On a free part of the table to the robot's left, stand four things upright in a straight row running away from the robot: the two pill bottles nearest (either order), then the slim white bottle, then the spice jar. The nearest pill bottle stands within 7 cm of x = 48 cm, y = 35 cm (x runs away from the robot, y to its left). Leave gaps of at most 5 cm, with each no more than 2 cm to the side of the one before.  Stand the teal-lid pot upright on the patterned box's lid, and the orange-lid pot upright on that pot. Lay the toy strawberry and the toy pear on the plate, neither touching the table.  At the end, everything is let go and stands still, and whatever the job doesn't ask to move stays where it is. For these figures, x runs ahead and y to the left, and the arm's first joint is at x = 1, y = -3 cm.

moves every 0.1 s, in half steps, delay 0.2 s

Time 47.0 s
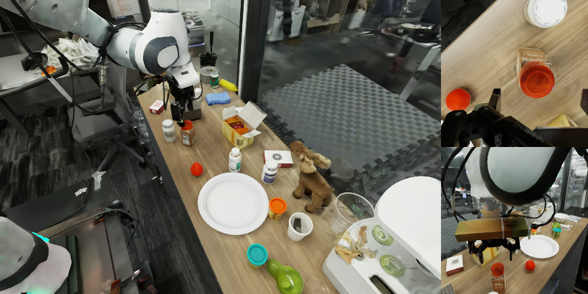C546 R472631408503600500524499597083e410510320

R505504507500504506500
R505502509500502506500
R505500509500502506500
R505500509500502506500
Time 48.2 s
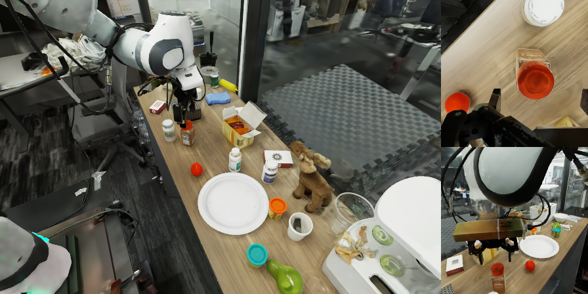C546 R473633408500600500526500597083e412511322

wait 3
R493502498500508500500
R487506500500514500500
R487528500500514500500
R489546498499512498500
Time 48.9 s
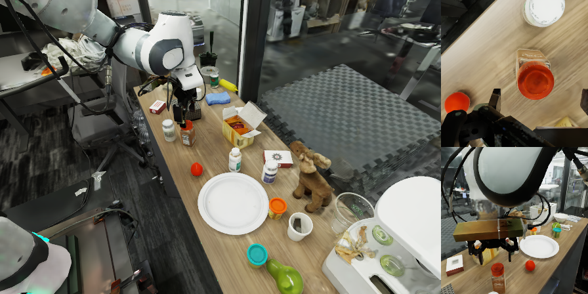C546 R473633409499600500526500596083e413511322

R489560500499508498500
R492550503501508497500
R498546507502506495500
R500540506504506494500
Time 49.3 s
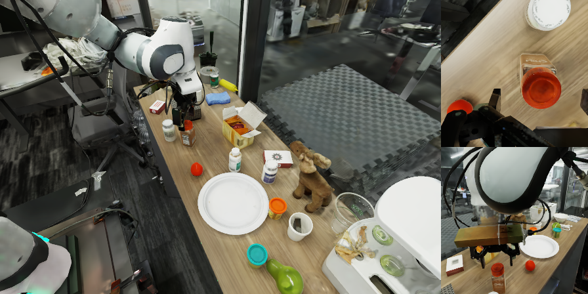C546 R471638408497600498529502596083e414512324

R500536506504506492500
R499532504504506492500
R499530504502506493500
R501528504502506493500
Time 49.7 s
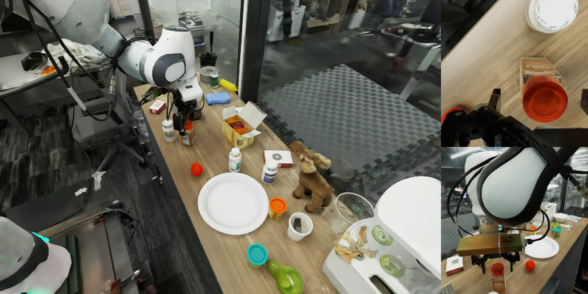C546 R471643408497600499529502596083e415514326

R501528504502506493500
R502528506502504493500
R502522506504504492500
R502516506504504492500
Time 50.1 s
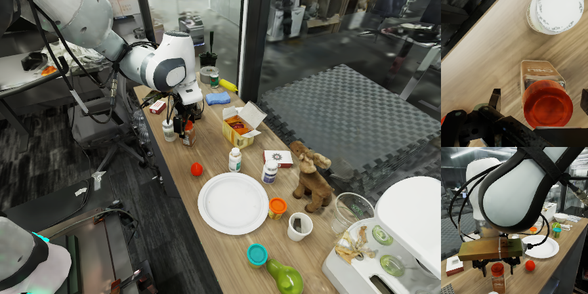C546 R471646408496600499529502596083e416515327

R503510503502504493500
R501508504502504493500
R501506504502504493500
R501506504502504493500
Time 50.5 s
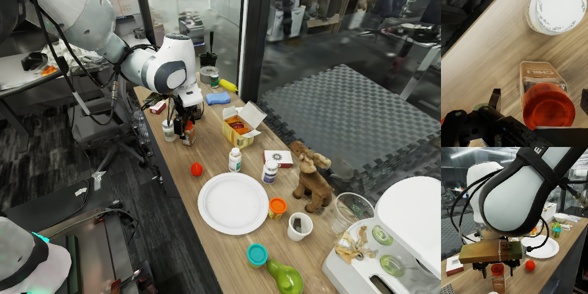C546 R471647408496600499529502596083e417516327

R501506502502504493500
R501506497500502494500
R501504497
hold
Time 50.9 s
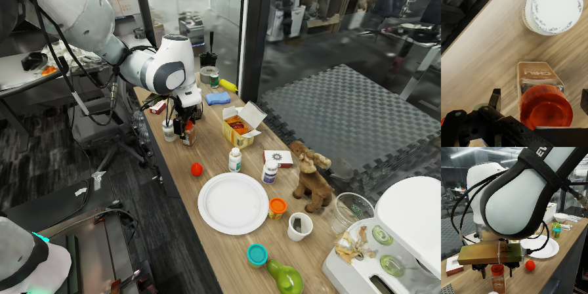C546 R471648409499600500531500595083e416516328

hold
hold
hold
hold
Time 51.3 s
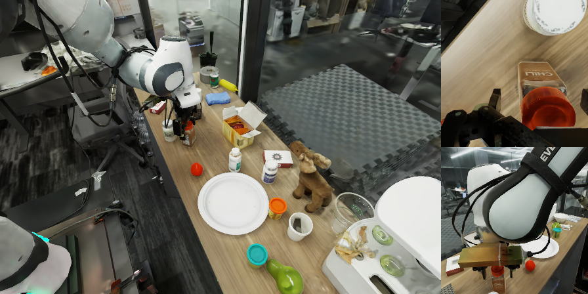C546 R472648408500600500531500595083e416516328

hold
R500498500500500500460
R500498500500500500460
R500498500500500500460
R500498500500500500460
R500498500500500500460
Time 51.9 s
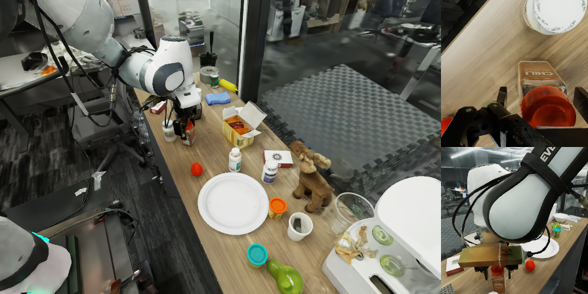C546 R472648408500600500531500595061e416516328

R500498500500500500460
R500498500500500500460
R500498500500500500460
R500498500500500500460
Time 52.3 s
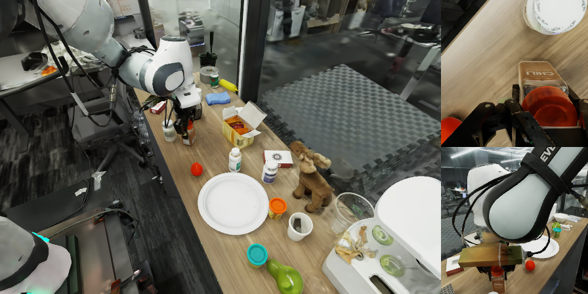C546 R472648408500600500531500595045e416516328

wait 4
R499474503
R499452503500502500490
R497432520500506500490
R493422534499510503490
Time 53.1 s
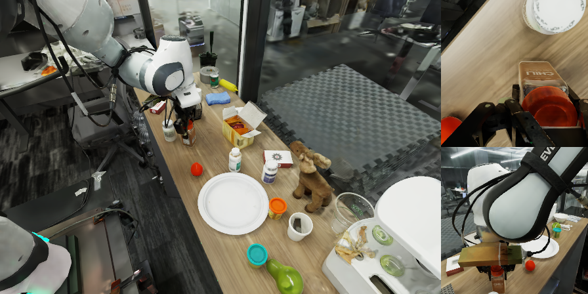C546 R472646409501600500531499595045e415515327

R491426557497512503490
R492438571498512505490
R500454583498514505490
R511468588498514507490
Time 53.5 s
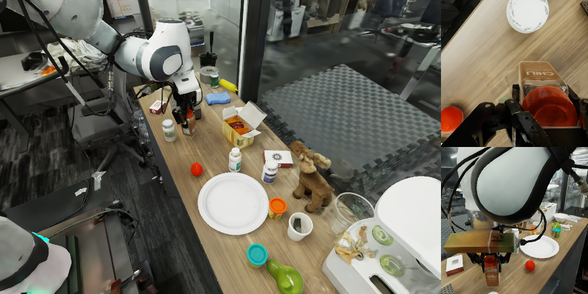C546 R472635415503600501536498593045e413514326

R528484590496514508490
R542494591496514508490
R559506585496514508490
R569514579496514508490
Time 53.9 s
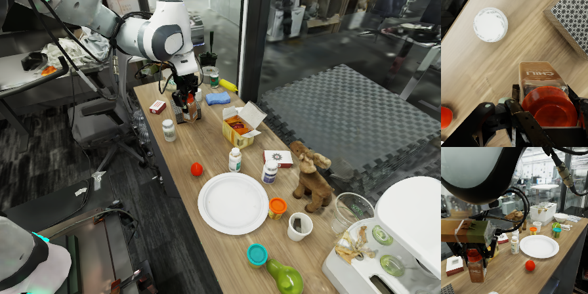C546 R474628426503600501542498591045e415516330

R578526568496514508490
R583536559496514508490
R579554548496512508490
R570566541498512507490
